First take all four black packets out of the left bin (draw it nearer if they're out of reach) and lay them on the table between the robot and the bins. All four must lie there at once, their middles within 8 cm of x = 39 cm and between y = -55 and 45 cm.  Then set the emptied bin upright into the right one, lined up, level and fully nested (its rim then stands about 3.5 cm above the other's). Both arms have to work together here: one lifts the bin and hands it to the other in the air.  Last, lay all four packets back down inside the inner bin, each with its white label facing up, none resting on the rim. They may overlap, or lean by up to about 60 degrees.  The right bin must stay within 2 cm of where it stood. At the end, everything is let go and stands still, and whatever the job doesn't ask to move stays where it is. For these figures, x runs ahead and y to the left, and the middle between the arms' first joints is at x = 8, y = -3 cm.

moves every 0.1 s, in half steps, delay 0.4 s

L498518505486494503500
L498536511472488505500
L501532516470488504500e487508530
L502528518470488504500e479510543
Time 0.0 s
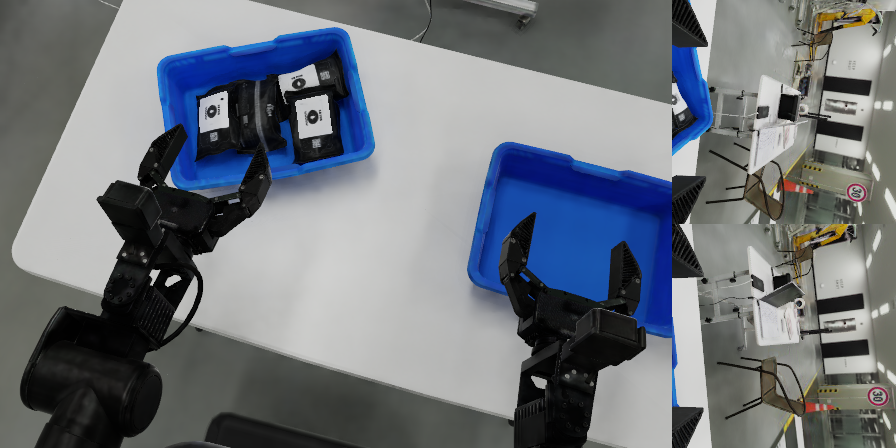C572 R574681314528518594595509470103e546646172 L471682344533517593594485470103e428649206

L502530518471490508500
L505526520473488507500
L505528520472488505500e511514562
L503526522472486503500e507512571
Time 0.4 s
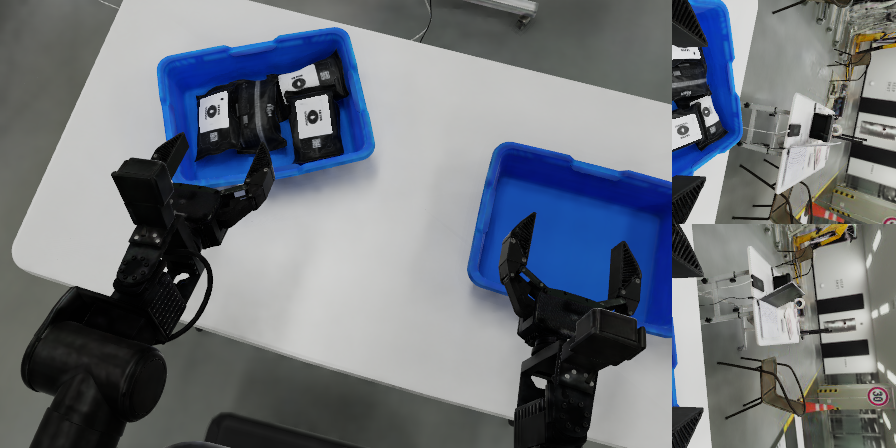C572 R574681314528518594595509470103e546646172 L470691345524537590597483481103e428650209

L500532523471488508500
L502532525470488506500
L502530525470486504500
L504528524470486504500e532498586
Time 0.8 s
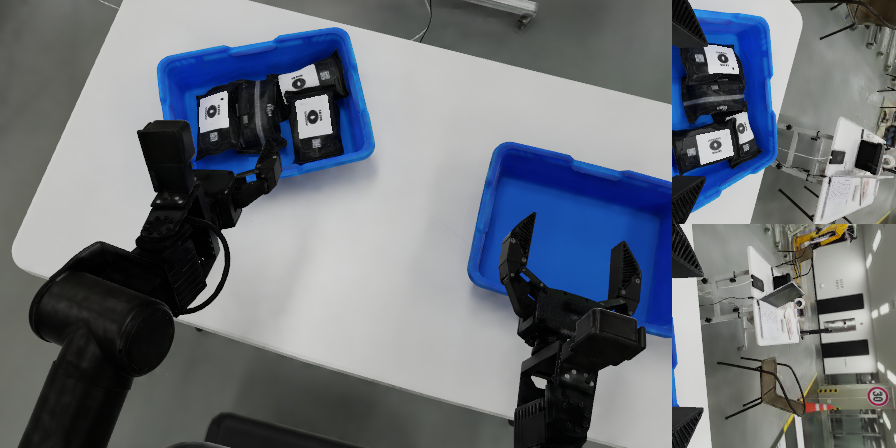C572 R574681314528518594595509470103e546646172 L470699347513558581599486494103e430652219

L506526523472488503500e520494584
L496522525479492505500
L499518522482492502500
L506508511489494499500
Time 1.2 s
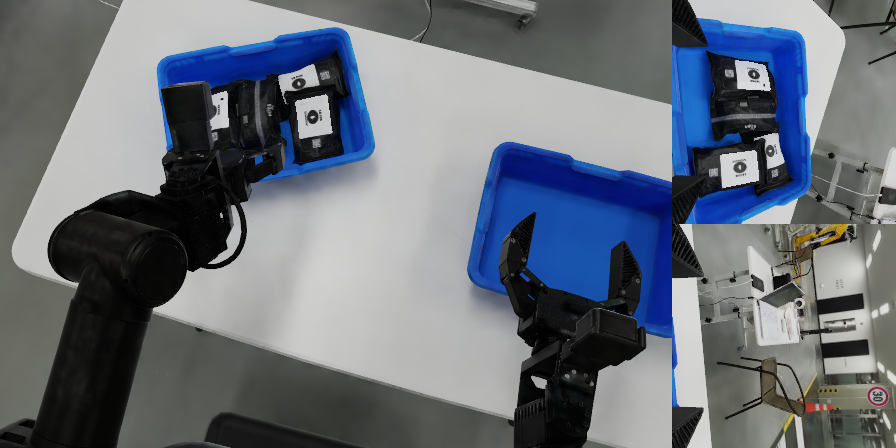C572 R574681314528518594595509470103e546646172 L469708349503576565599491506103e438653233

L506506511492496501500e490492533
L502512506490496501500e484492535
L494512508491496503500
L497510510491496503500
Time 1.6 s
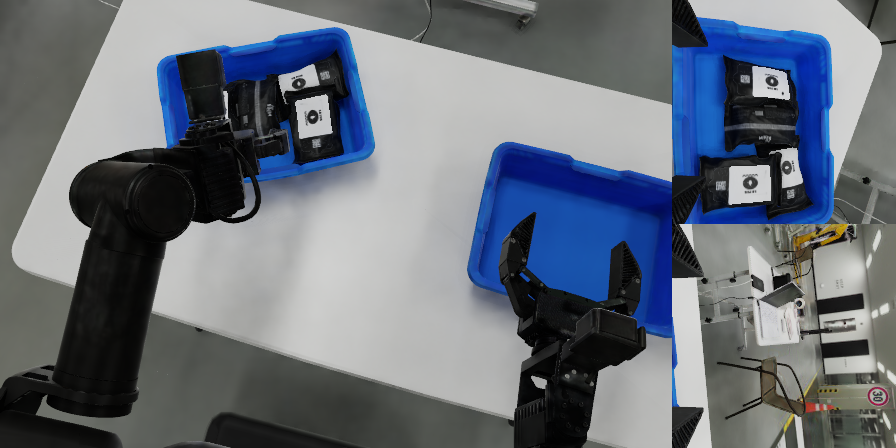C572 R574681314528518594595509470103e546646172 L468714352496585553599496514103e442652246

L503512508490496501500
L504510507490496501500e490488537
L504504505494498500500e481492525
L492500507
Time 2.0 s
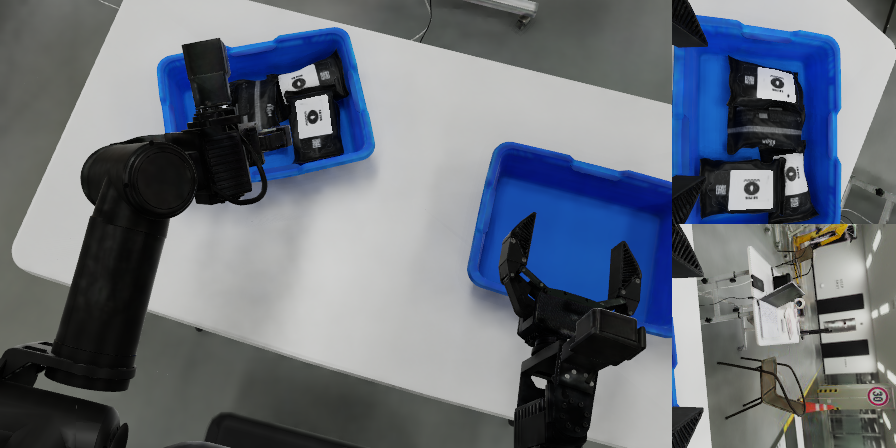C572 R574681314528518594595509470103e546646172 L468716353493588546599498517103e441650251

L497498503
hold
hold
hold
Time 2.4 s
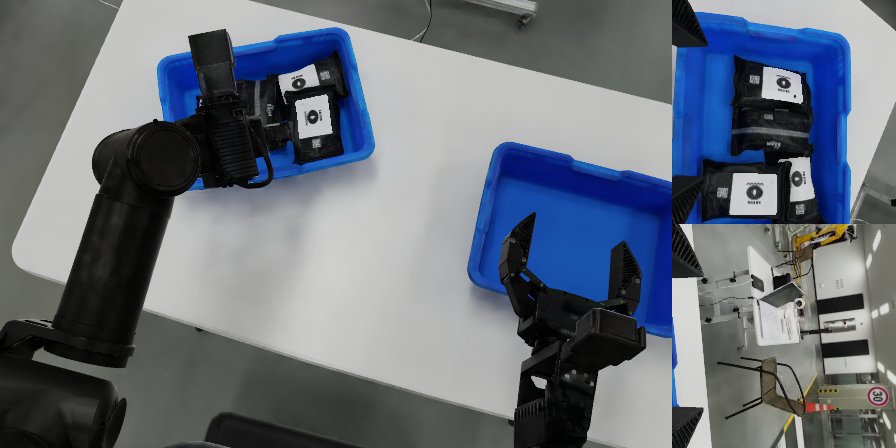C572 R574681314528518594595509470103e546646172 L469718353492591541598500519103e440649257

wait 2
L494526513
L488550525
L482562527
L486560526e480480541
L488564515e483482536
L481568506
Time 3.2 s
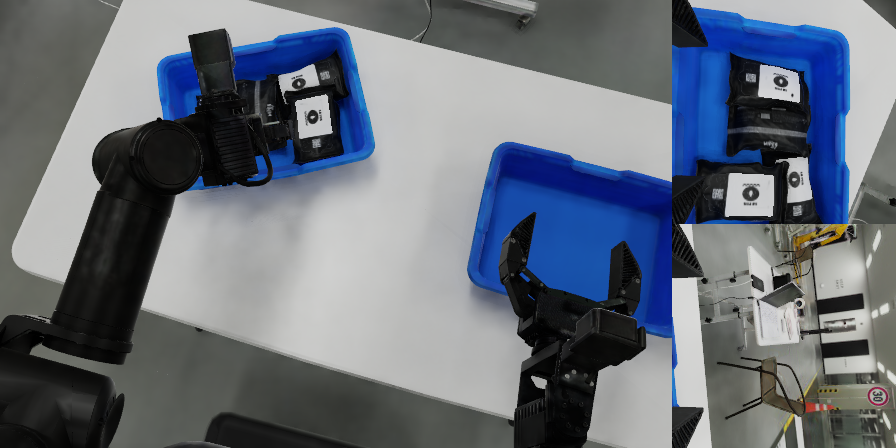C572 R574681314528518594595509470103e546646172 L468721355493591541598499519103e440648258

L482558491
L483548481
L480528473
L473516465e460510476
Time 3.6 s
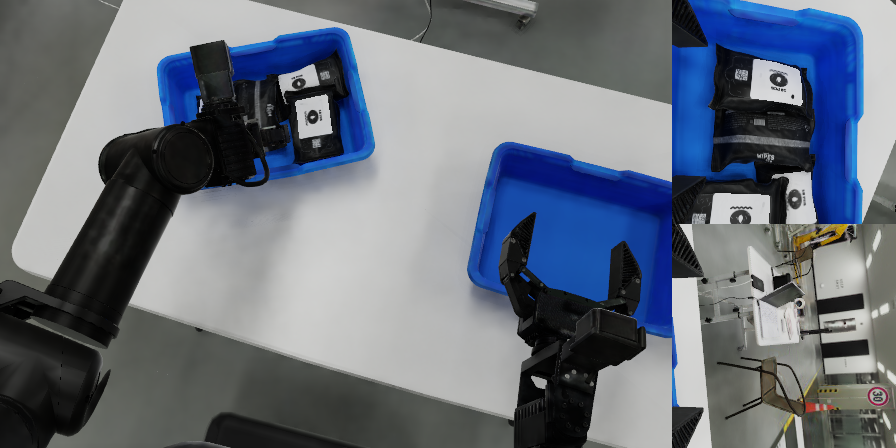C572 R574681314528518594595509470103e546646172 L466734359493591541598499519103e437645264

L463506460498506501500e441508469
L445504457499512503500
L436508450497514503500
L435510446494516502500
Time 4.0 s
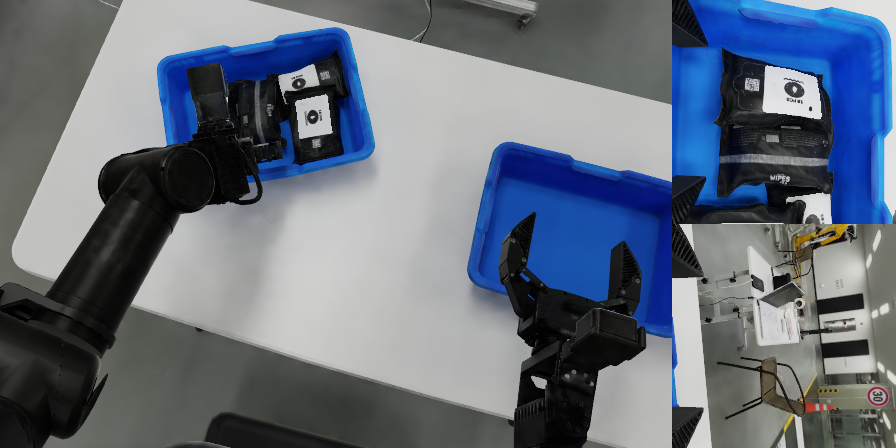C572 R574681314528518594595509470103e546646172 L463742356493591541598499520103e435646263

L429510448494518502500
L429506452495518504500
L429506452495518504500
L431506454496518501500
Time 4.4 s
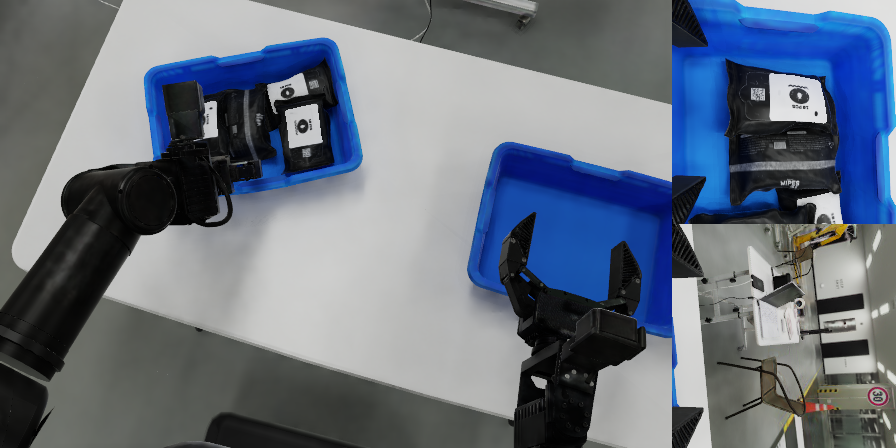C572 R574681314528518594595509470103e546646172 L455741349496591541599499511103e423646257

L428506451495520504500
L429506448495520504500
L432506449495520504500
L430508450495518504500
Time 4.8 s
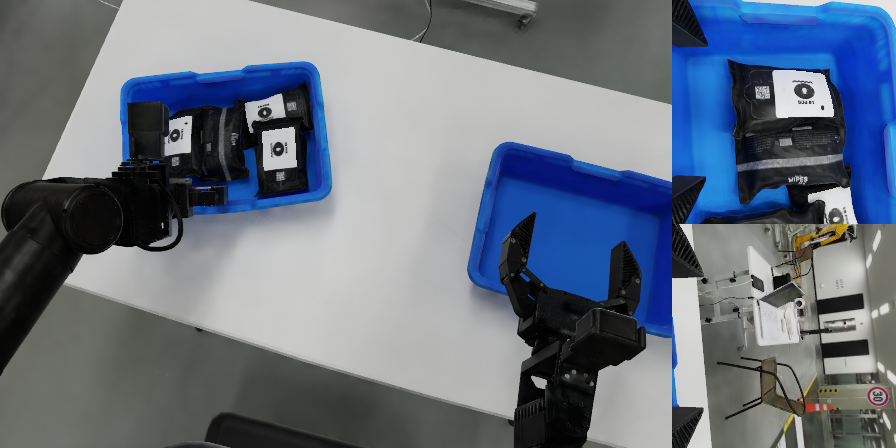C572 R574681314528518594595509470103e546646172 L443741341502592540600499498103e410644252

L435506452495518504500
L444506460495514504500
L455506467497512503500
L473504477499508503500
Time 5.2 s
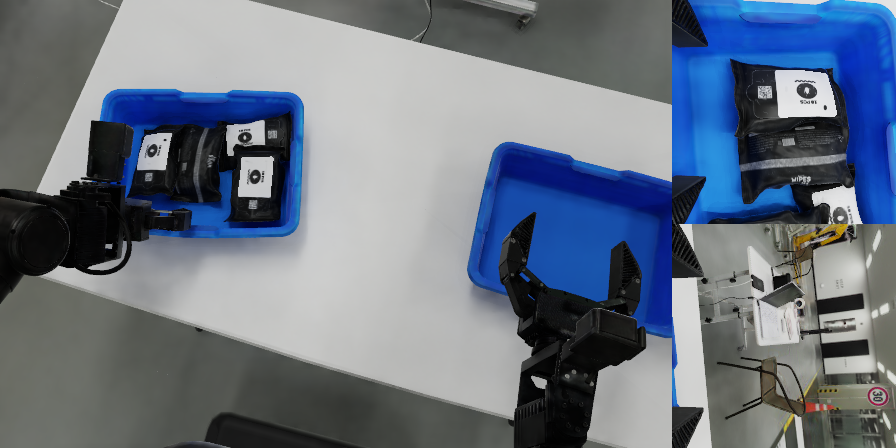C572 R574681314528518594595509470103e546646172 L431741333507593537599499485103e398638248

L478504478497506503500
L483504481498506501500
L480504479498506501500
L480506479496506501500
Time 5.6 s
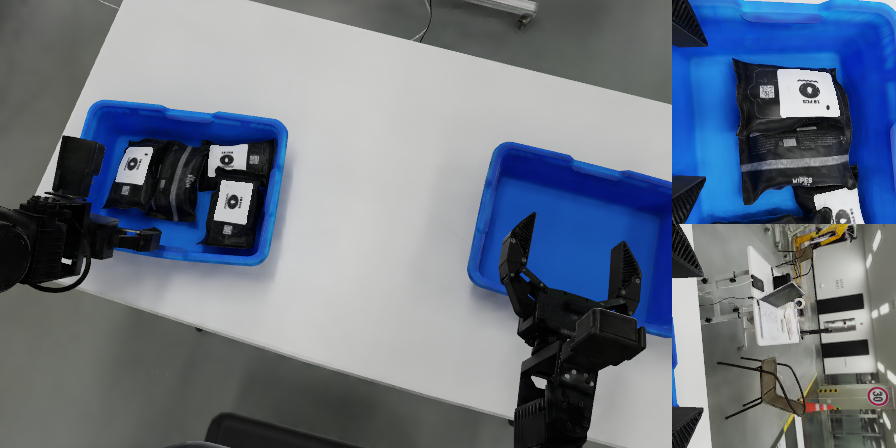C572 R574681314528518594595509470103e546646172 L421742327509593535597500476103e390633245

L483504482496506501500
L484504484
L482504485499504503500
L484504484
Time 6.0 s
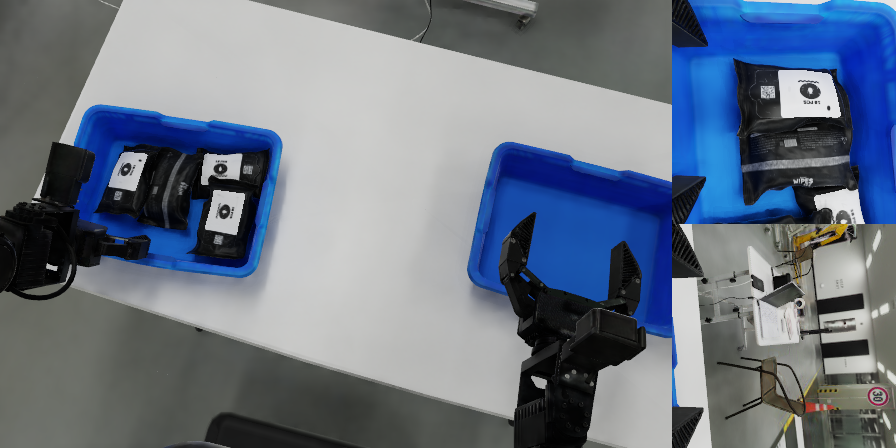C572 R574681314528518594595509470103e546646172 L418742325510593534596500472103e387631244

L490504489
L495504491
L498502494
L498502494
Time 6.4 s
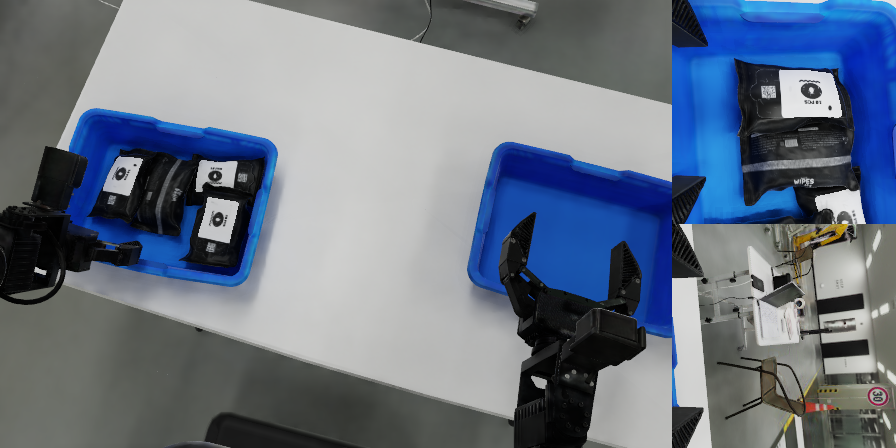C572 R574681314528518594595509470103e546646172 L416742323510594533595500470103e385629244

L498504494
L498502494
L499502496
hold
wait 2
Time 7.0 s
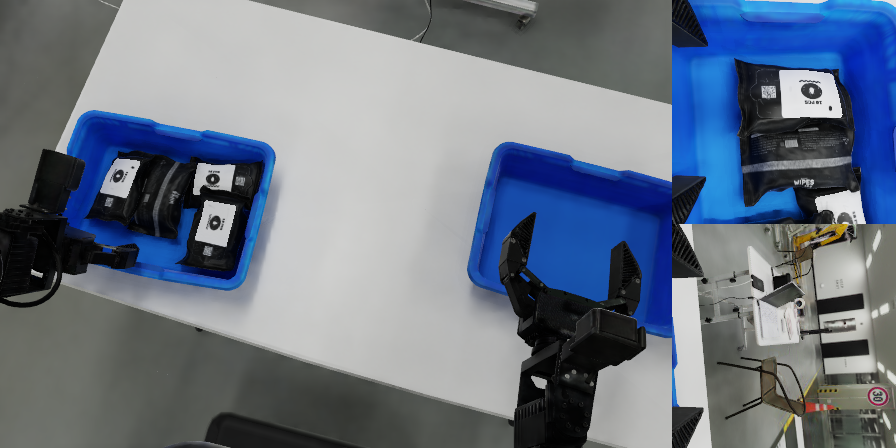C572 R574681314528518594595509470103e546646172 L415742322510594533595500469103e385629243

L516464509
L529428517
L550412527501502497500
L560422520499502496500
L567452511498500494485
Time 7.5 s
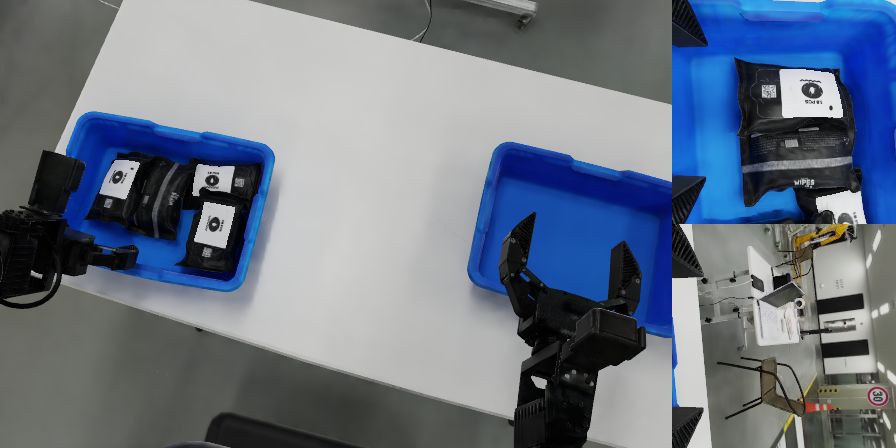C572 R574681314528518594595509470103e546646172 L415741322510594532595500469103e385628244

L568476506498498494485
L570492493496496493488
L571492493496498493494
L566492494496498495500
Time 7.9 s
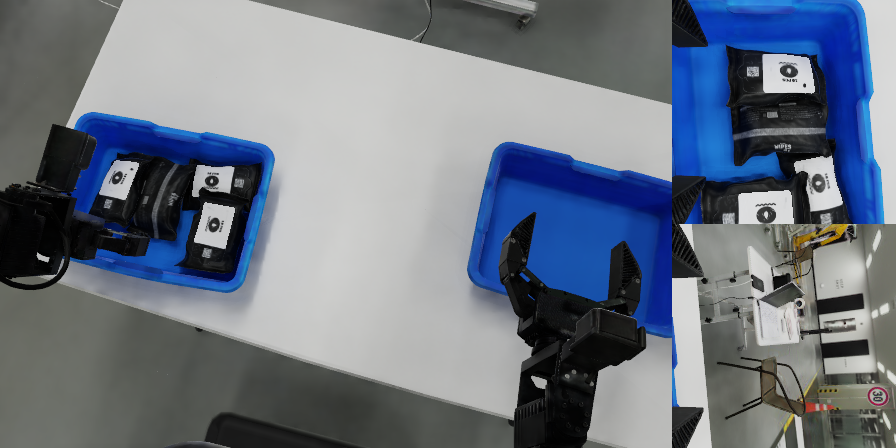C572 R574681314528518594595509470103e546646172 L424728323510595529595499469102e384627245

L556492498498498494500
L548494498498498494500
L530496500
L526496502
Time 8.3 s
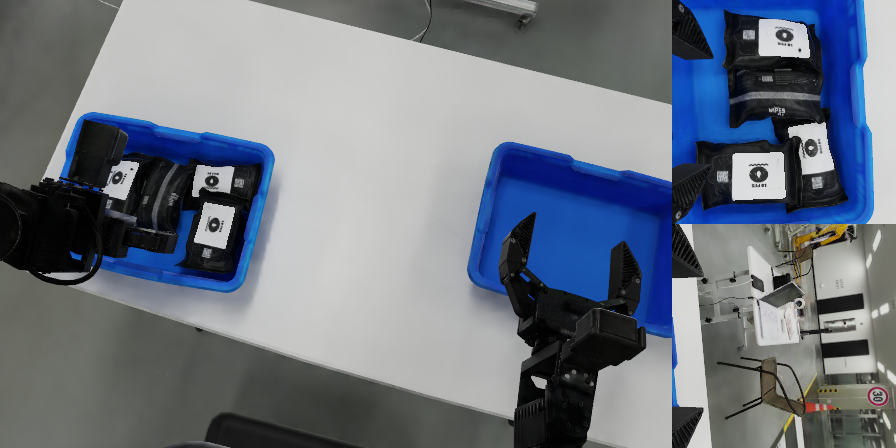C572 R574681314528518594595509470103e546646172 L435727321512596526596496471088e388631246

L523496499
L527496497499500496500
L525496500
L522496501
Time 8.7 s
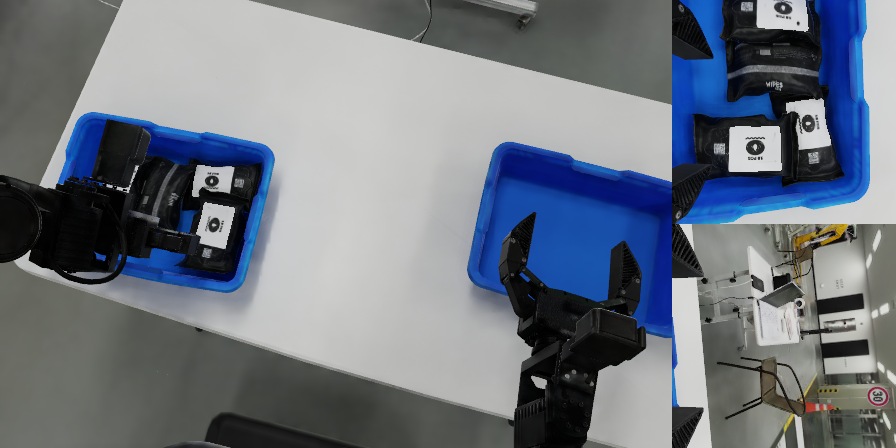C572 R574681314528518594595509470103e546646172 L442726320513596524596494472088e392634247

L521498499499498498500
L523496499
L518496502
L511496502
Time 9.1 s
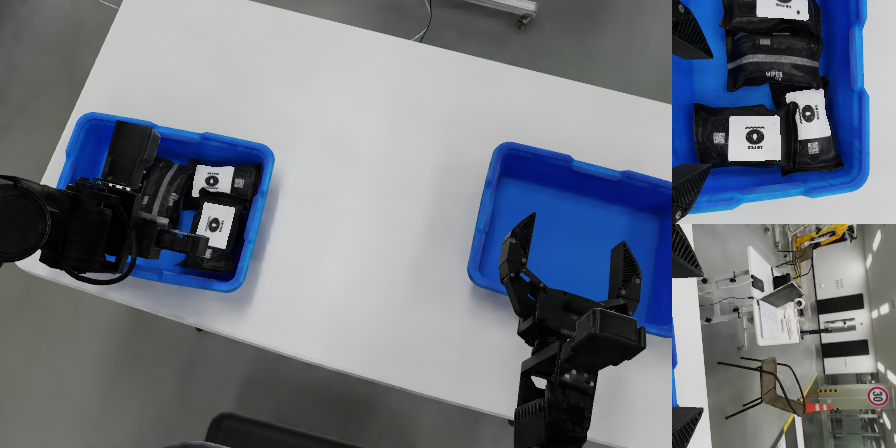C572 R574681314528518594595509470103e546646172 L445726319514596523596493472088e394636247

L508496504
L505498502
L505498502
L506496504
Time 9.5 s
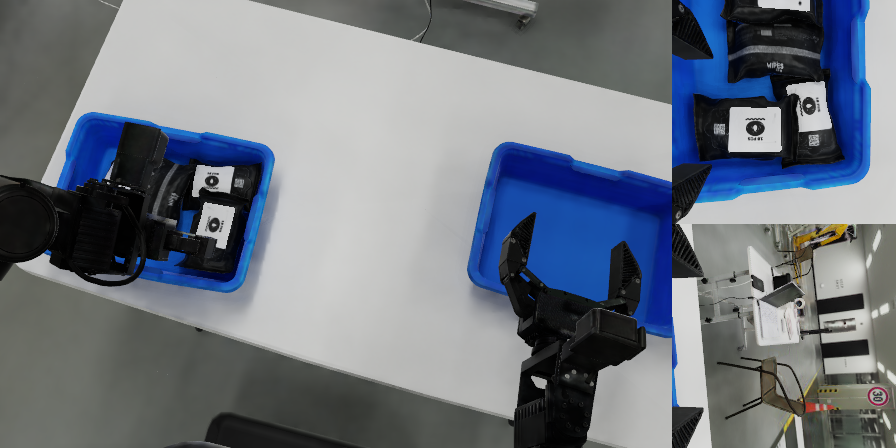C572 R574681314528518594595509470103e546646172 L448726318514596523596492473088e395637247

L505498502
L505498502
hold
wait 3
L513520508497496499495
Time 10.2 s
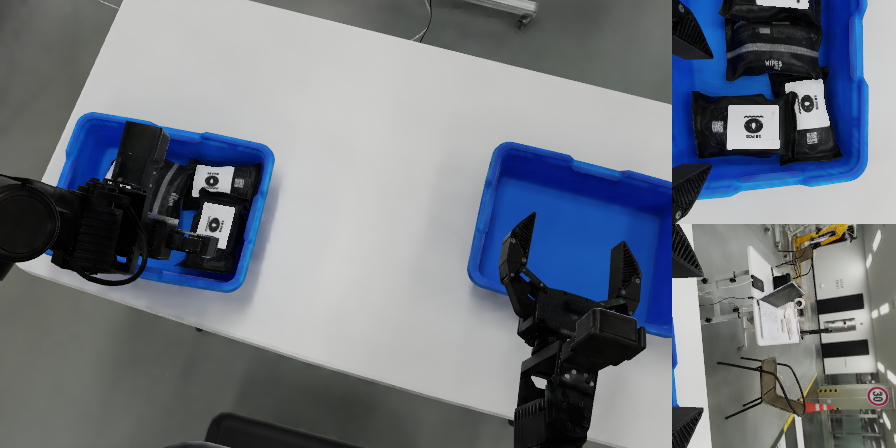C572 R574681314528518594595509470103e546646172 L449726319515596523596492473088e396637247

L528540514497492499495
L530554515499492498500
L528556514
L517554511
L512546511
L506538511
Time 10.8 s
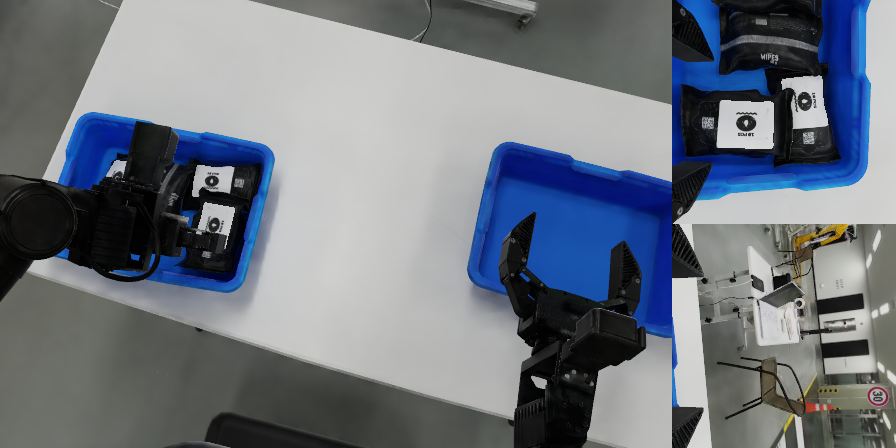C572 R574681314528518594595509470103e546646172 L452731321514596523597491477085e399639249

L502522506
L502516506
L502520506
L501520504
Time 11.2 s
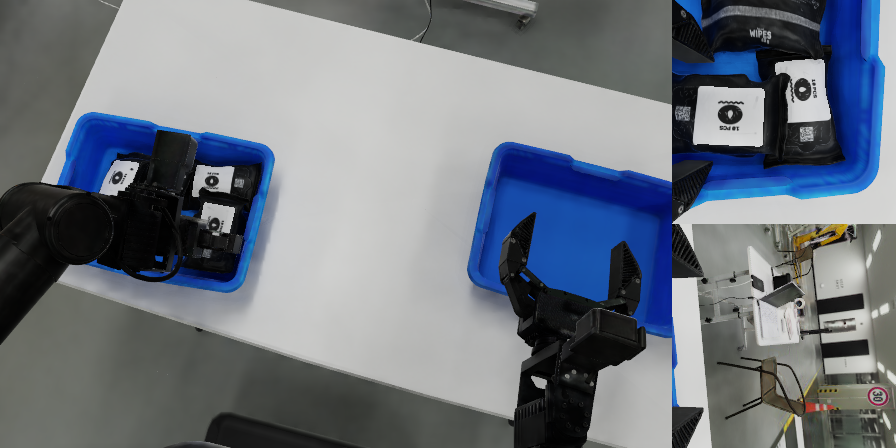C572 R574681314528518594595509470103e546646172 L455741323515596523597491477084e405642251

L503518501
L503516501
L503516501
L503516501
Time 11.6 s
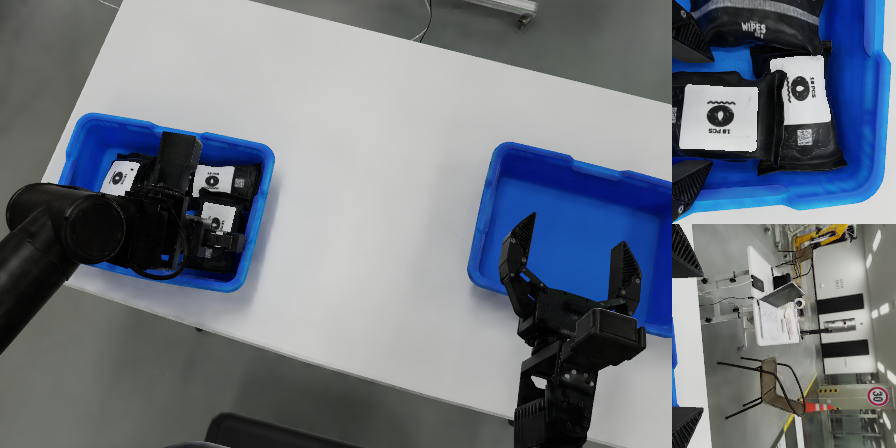C572 R574681314528518594595509470103e546646172 L455745324514596523597491478084e407642253

L502512499
L502506499
hold
L501502497500500500460
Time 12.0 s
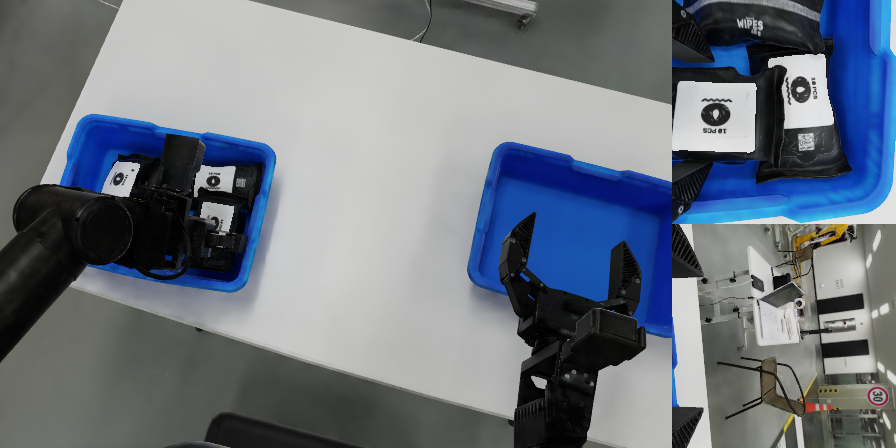C572 R574681314528518594595509470103e546646172 L456748325514596523597491478084e409643254

L499502498500500500460
L499502498498500501460
L497504497498500501460
L497504497501498502460
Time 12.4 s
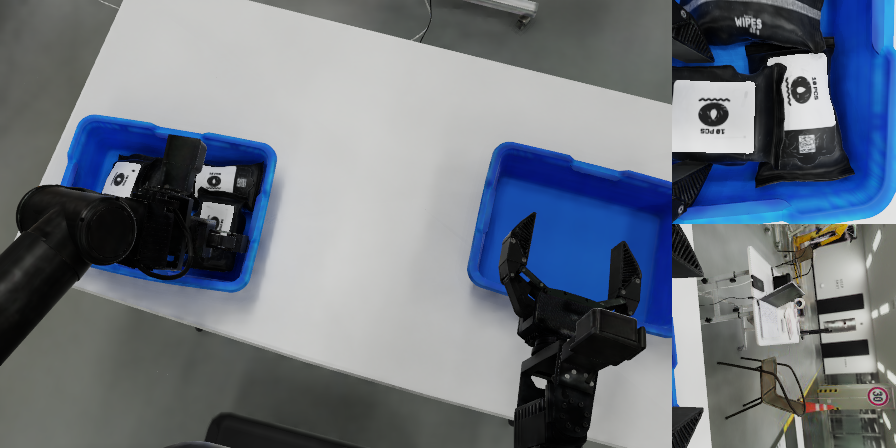C572 R574681314528518594595509470103e546646172 L456748325514596523597491478081e410643255

L497504497501498502460
L499502496
L499502496
hold
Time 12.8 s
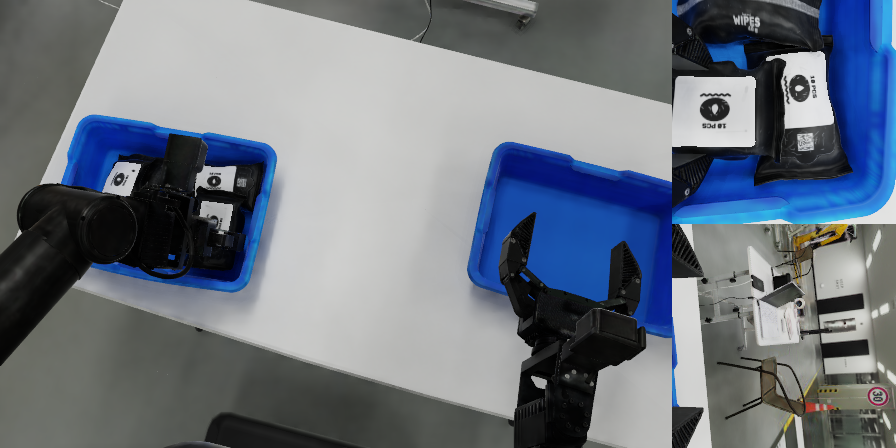C572 R574681314528518594595509470103e546646172 L456748326514596523597491478067e410643255

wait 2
L496454495
L496406493
L504378505
L511380501
L513428500
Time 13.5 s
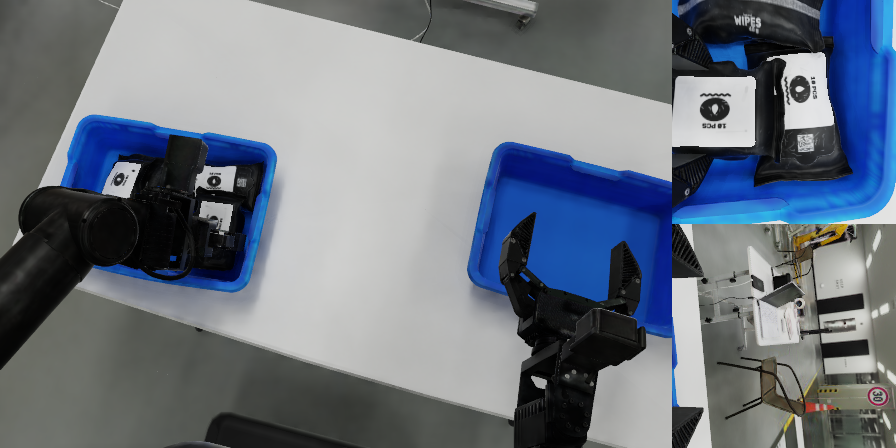C572 R574681314528518594595509470103e546646172 L456748324513596523597492478067e410643254

L505474509
L502494506
L503494508
L503492509
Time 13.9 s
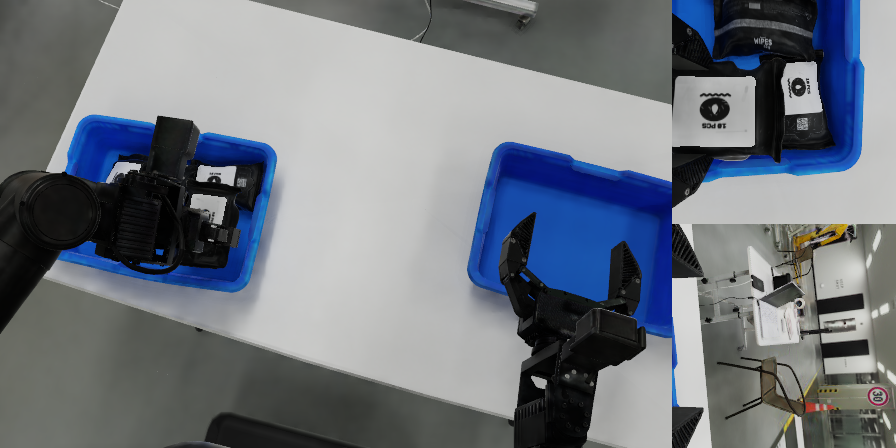C572 R574681314528518594595509470103e546646172 L457728322513597522597492478067e405642250

L503492509
L503494509
L503496508
L501496504
hold
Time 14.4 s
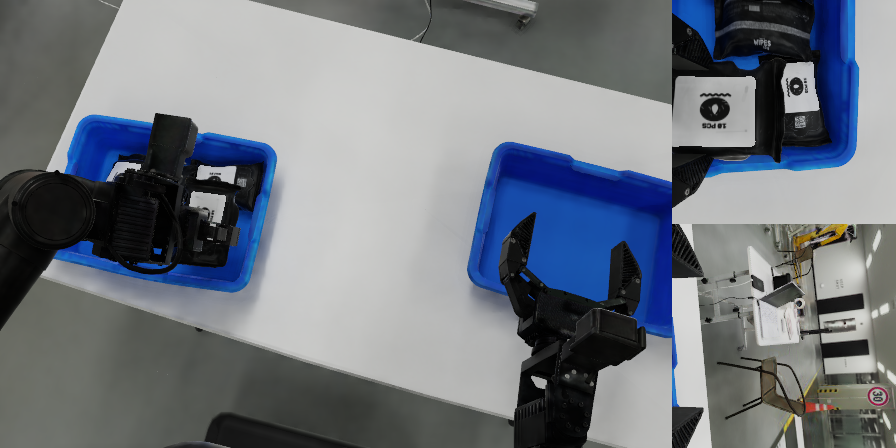C572 R574681314528518594595509470103e546646172 L457726321513597523597492478067e404642249

hold
L521488487500502500490
L542474475
L564482463
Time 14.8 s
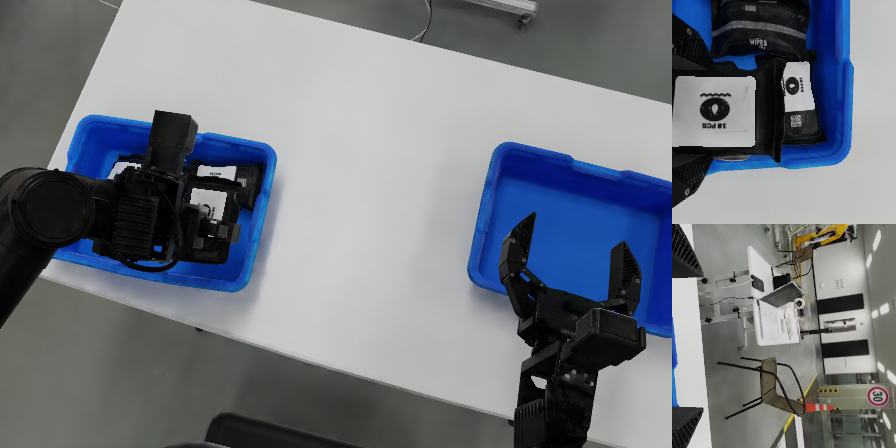C572 R574681314528518594595509470103e546646172 L458726322514596524597492478067e404642249

L567494462
L571502459
L572502458497504497490
L571502459
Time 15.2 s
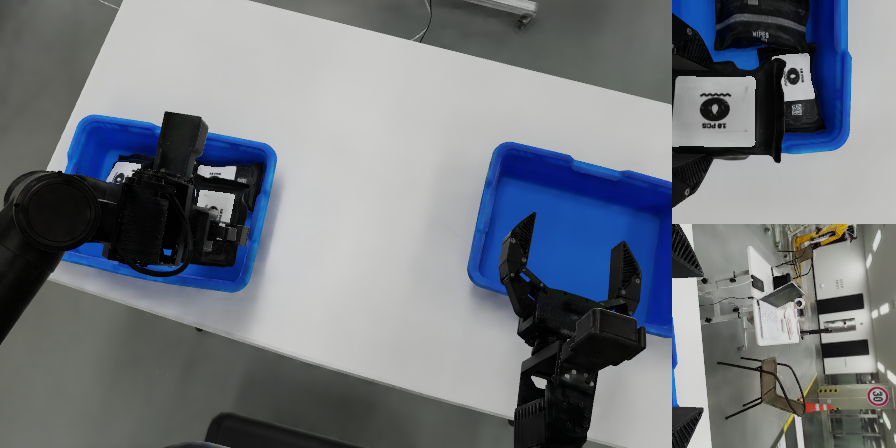C572 R574681314528518594595509470103e546646172 L462723320513596524597493478067e406643248

L571502461
L571502461
L571502459
L571502461499504498490
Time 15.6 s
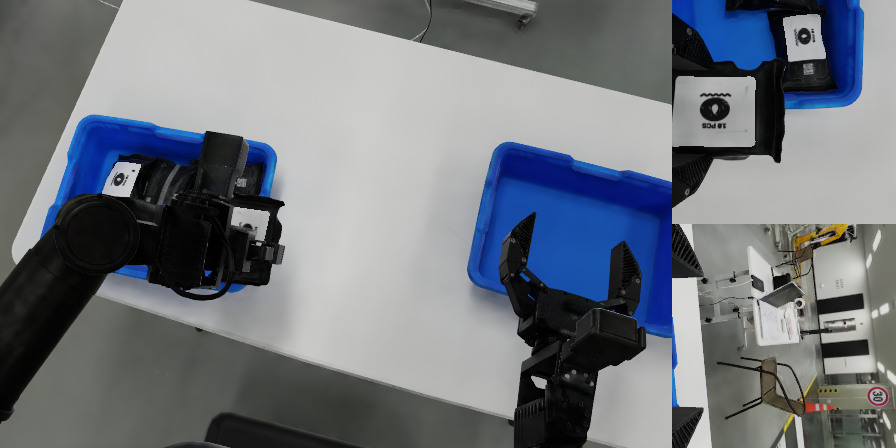C572 R574681314528518594595509470103e546646172 L475722313513596523597492477067e413647245

L571500461
L569500462
L569502460e527506499
L568510458e523504505
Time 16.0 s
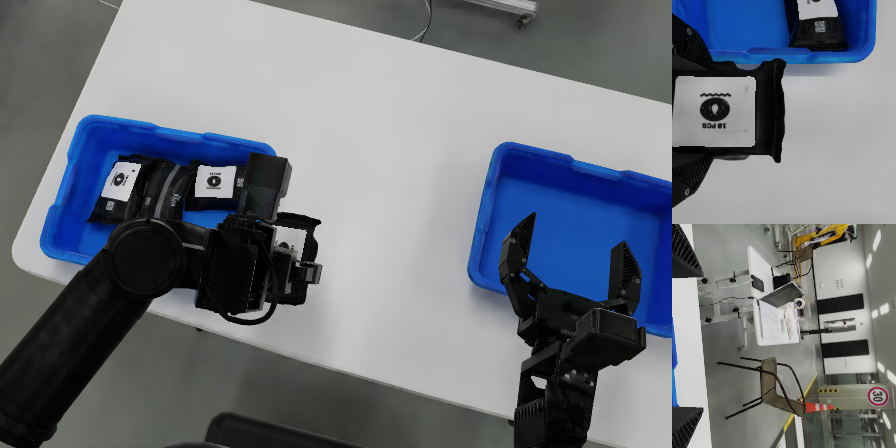C572 R574681314528518594595509470103e546646172 L487723307514596523597492477067e421650242

L564516463
L559528469501504502490
L560536467
L549548471e520500514
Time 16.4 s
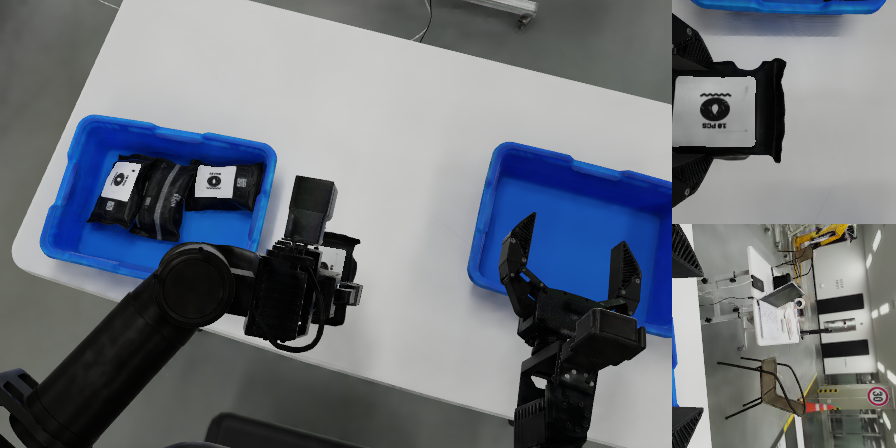C572 R574681314528518594595509470103e546646172 L501723299515596523597491476067e428652240

L540556476e514498523
L519560487
L508554493
L509542495
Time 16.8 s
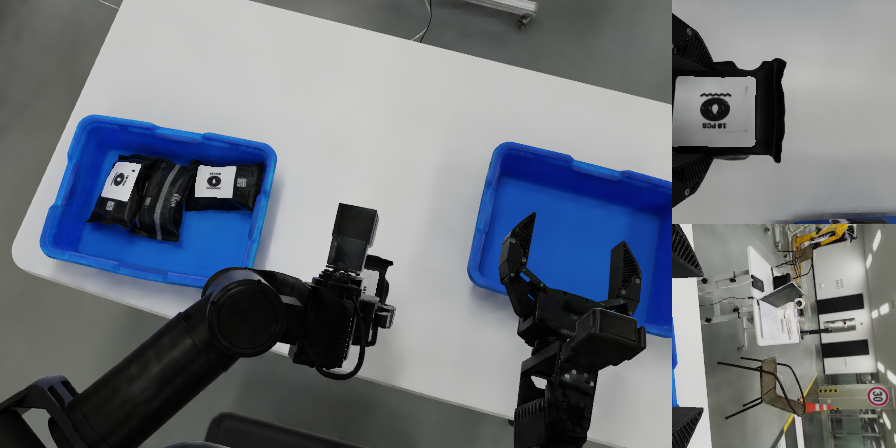C572 R574681314528518594595509470103e546646172 L512729294515596523596491475067e434653240

L507522496e500496519
L503518497e495496523
L497522503
L494524502
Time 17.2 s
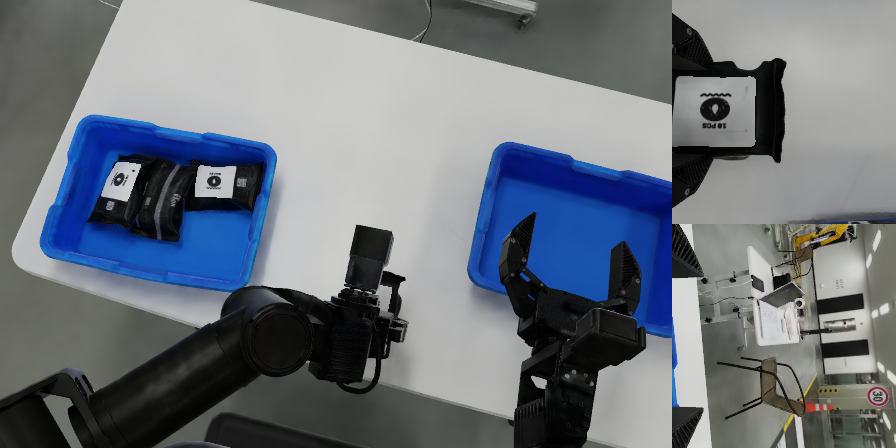C572 R574681314528518594595509470103e546646172 L516740291514596523596492475067e436652243

L498520501
L503516497
L503514497e499496517
L503514497e496496520
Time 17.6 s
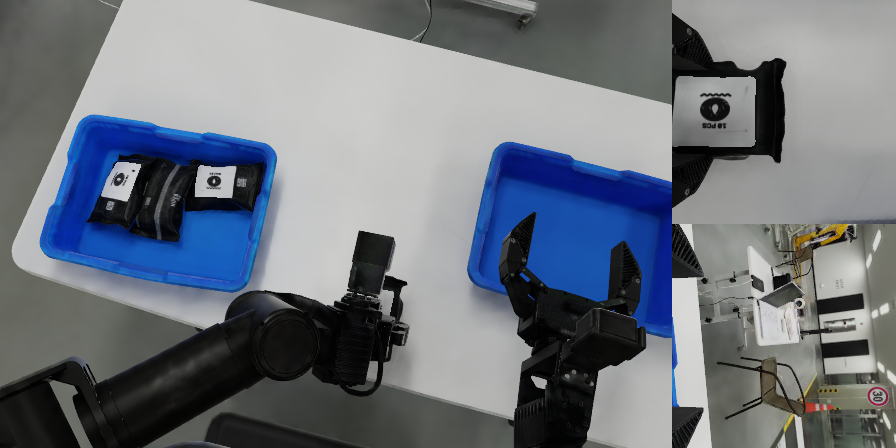C572 R574681314528518594595509470103e546646172 L516745291515596523596491475067e437652246

L497516503
L495510504500502500521
L498504501500502500521
L497502499500502500519
